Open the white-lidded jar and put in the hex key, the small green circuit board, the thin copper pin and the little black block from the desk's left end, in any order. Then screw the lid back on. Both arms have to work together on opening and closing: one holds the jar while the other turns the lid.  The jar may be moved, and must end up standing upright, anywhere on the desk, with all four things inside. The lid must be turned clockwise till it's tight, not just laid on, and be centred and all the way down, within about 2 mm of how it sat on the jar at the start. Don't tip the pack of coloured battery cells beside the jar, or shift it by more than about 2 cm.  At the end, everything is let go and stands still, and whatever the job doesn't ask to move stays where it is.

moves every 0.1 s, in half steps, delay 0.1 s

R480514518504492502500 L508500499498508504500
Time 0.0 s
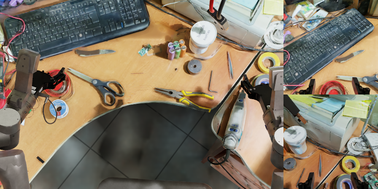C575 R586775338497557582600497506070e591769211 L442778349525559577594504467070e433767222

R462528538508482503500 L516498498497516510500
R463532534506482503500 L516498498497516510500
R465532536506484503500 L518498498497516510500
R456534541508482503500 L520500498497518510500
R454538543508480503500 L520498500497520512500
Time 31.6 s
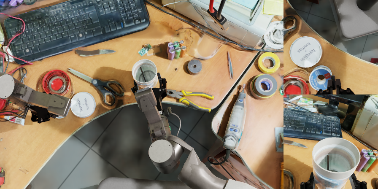C575 R510800345484536592595480524064e588767241 L444801318536593488470499404006e394701258

R531494511508496477490 L560486540502482502495
R531494511506496477490 L562484538502482502495
R531492511506498479490 L564482538502482500495
R531492511508498479490 L566484538500482500495
R531494509508496477490 L566484534500482502495
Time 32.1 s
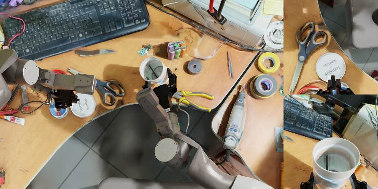C575 R518799348488534593588460525064e594764244 L459797329537593495489499401006e398701266

R531496509508496477490 L566486534502482502495
R531494511508496477490 L567486529502482500495
R531494511506496477490 L569486527500482500495
R531494511506496479490 L569486525500484500495
R531494509508496479490 L571484525500484502495e529522531
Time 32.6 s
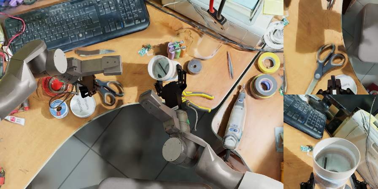C575 R526798350492530595577442525064e599761247 L476794337536593502507499400006e405702275

R531496509508496477490 L569484523500484502495e531524529
R531494509506496477490 L574482521502484498495
R527494509506498481490 L570482517502486500495
R523494508506498483490e512496499 L570480515500488500495
R521498506504498483490 L572480515500488500495
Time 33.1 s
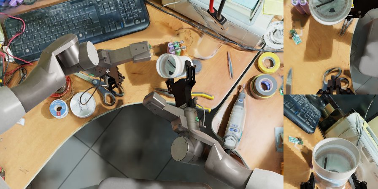C575 R533797352494525597564427523064e604758249 L493790342534594508522500403006e413706283

R517502504501500492490 L570478513502488500495
R506500501 L567478505500490500495
L557482504500492500495
L547486505
L524492502
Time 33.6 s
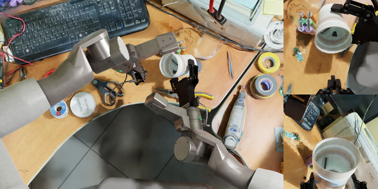C575 R536797353495525597560423523064e605758248 L509786344532594511531500405006e423709289

L518492502500496500495
L519492504
L524490502e517482512
L518492502500496500495e515476511
L511492507
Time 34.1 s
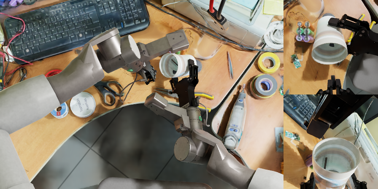C575 R536797353495525597560423523064e605758248 L515784344533594511534499406006e427709291

L510494503
L512496501
L512494503500498500495
L510494501e511476507
L504496502e507474505
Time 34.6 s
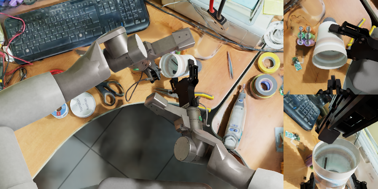C575 R536797353495524597560423523064e605758248 L518783345532594512535499406006e430708293

L495498507
hold
hold
hold
L515510509
L532524517
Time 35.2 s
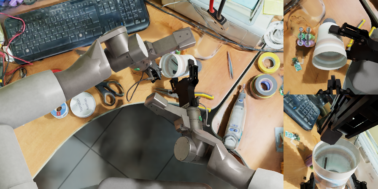C575 R536797353495524597560423523064e605758248 L518783346532594512535500406006e432705294

L538532514
L533532513
L527526511e537494512
L523522508e533488511
L507512509502500502514
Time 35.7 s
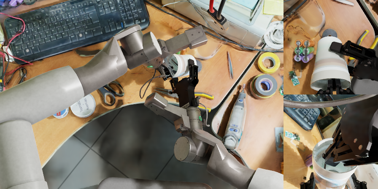C575 R536797353495524597560423523064e605758248 L527790349533594512535499406006e440707297

L500504504502500502506
hold
hold
hold
hold
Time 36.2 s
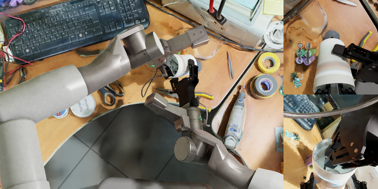C575 R536797353495524597560423523064e605758248 L527791350532594513535501406012e441706297

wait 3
L475482490
L448462481
L434486499500508500500
L439518510500516498500
L433538513498514500500
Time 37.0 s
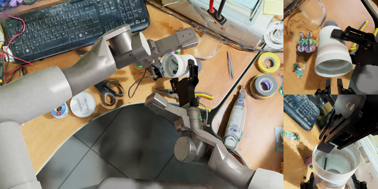C575 R536797353495524597560423523064e605758248 L519788348533594511530501405012e434702295

L433540517500514502500
L442542518500514502500
L449538515500512500500
L455532513500510500500
L473520507
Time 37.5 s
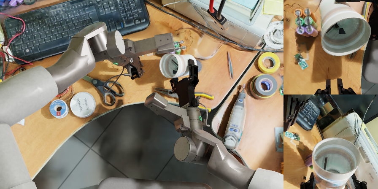C575 R536797353495524597560423523064e605758248 L505797351534594506516501401012e430702293

L479516506498504500500
L479516506500506500500
L477518506500504502500
L482516504498504500500
L484512504
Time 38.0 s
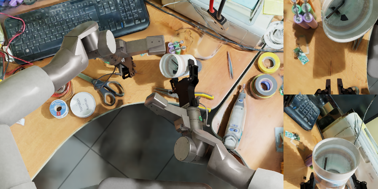C575 R536797353495524597560423523064e605758248 L500801352534594504511501401012e430703293

L486510503500504500500
L486510503
L484512504500502500500
L486510503
L490506503
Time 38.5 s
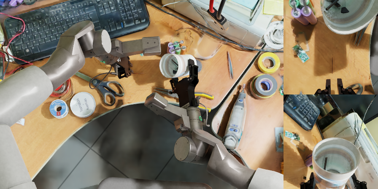C575 R536797353495524597560423523064e605758248 L498804353534594503508501400012e430704293

L494502501
L496502500
L496502500
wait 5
L514526501500504500500
L528552501500508500500
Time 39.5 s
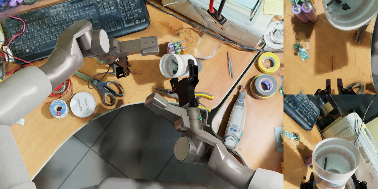C575 R536797353495524597560423523064e605758248 L497805354534594503508501400012e430705293

L524540498498506500500
L516532500
L517534506
L514530499
L506518497
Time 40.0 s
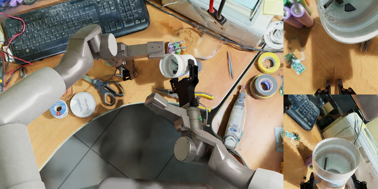C575 R536797353495524597560423523064e605758248 L501815354534594502505500400012e437710295

L500512496
L497512492
L497516490
L495518488
L495518488500502502489
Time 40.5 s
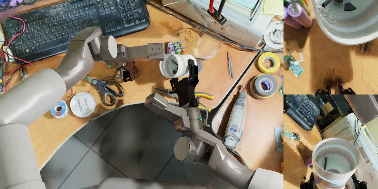C575 R536797353495524597560423523064e605758248 L502816354535594502505501400011e437712295

L495520486500502504489
L493516491
L491514493
L494504497
L496494498
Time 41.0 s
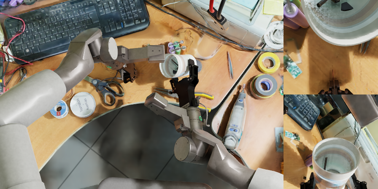C575 R536797353495524597560423523064e605758248 L502817353535594502504501400000e436711295

L494472499
L496450498
L506432499500494498500e471476491
L519426494500488498500e471478491
L539416490502484498500
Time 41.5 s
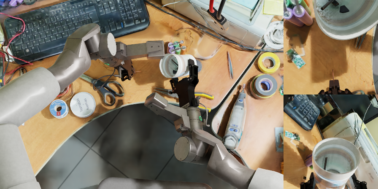C575 R536797353495524597560423523064e605758248 L500807352533594502508500400000e432707294

L549410487502482498500
L561412484502478498500
L565418483502474498500
L562436480502478498500
L558452480502482498500
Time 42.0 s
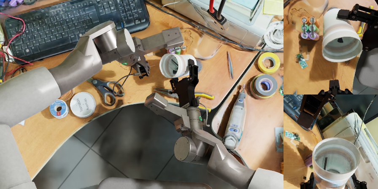C575 R536797353495524597560423523064e605758248 L512788349532594510530500404000e430703293

L537478484500490498500
L519492492
L504498498
L504498500
L504498500
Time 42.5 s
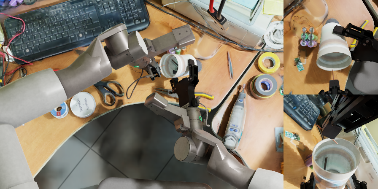C575 R536797353495524597560423523064e605758248 L518783347532594512536500407000e432705294

L504498500
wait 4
L515512505
L531526511
L537532512
L531532513
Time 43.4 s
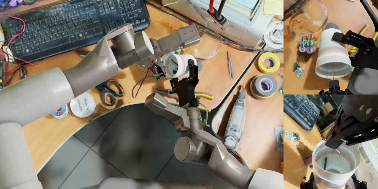C575 R536797353495524597560423523064e605758248 L522786348532594513536500407000e436706295

L525530512e535494511
L521526510e533490511
L505512510502500504514
L498504504500500502509
L498502502500500500506
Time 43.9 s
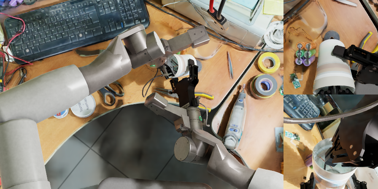C575 R536797353495524597560423523064e605758248 L528791350532594512536500407006e443706297

hold
hold
hold
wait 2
L473480493
L448460485
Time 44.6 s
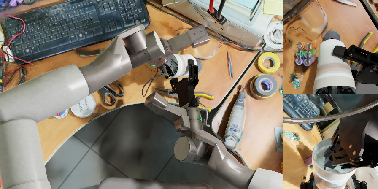C575 R536797353495524597560423523064e605758248 L527791350532594512535500406009e442706297

L436470506500484502500
L440492526498474502500
L460504520496480502500e485494495
L465516530498478502522e500496500
L460526546500472504522
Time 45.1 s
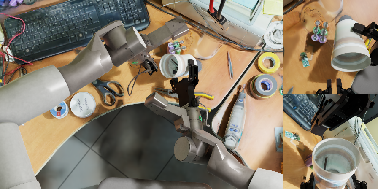C575 R536797353495524597560423523064e605758248 L513788353528595516549500413013e434705295

L469524535498478502514
L487530531496480502500
L496536537498478502500e537510512
L497538532498480502500e539506510
L491528529498486504500
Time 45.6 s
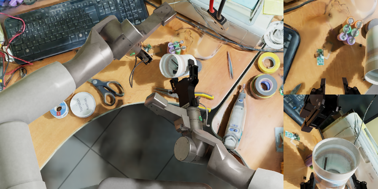C575 R536797353495524597560423523064e605758248 L508796363522596520567500425031e439708296

L496522524498488502500
L500520518498490500500
L501516512500492500500
L503512512500494500500e519494504
L505510510498496500500e521488506
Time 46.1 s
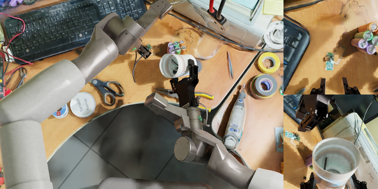C575 R536797353495524597560423523064e605758248 L507801368519596521573500432031e445710297

L499508512500496502500
L499508510500494500500
L501510508
L503506506500496500500
L504502502
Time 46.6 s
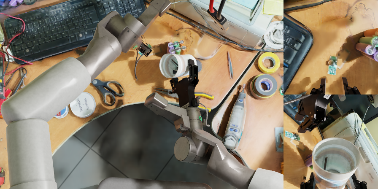C575 R536797353495524597560423523064e605758248 L506804371517596521576501435031e449710298

L504500500e506490501
L504498500e504488502
hold
hold
hold
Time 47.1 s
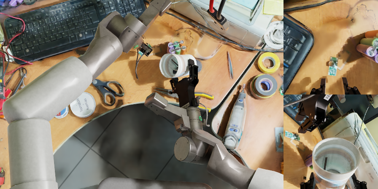C575 R536797353495524597560423523064e605758248 L507804371517596522577501436031e450709298

hold
hold
hold
hold
L509526511500496500508
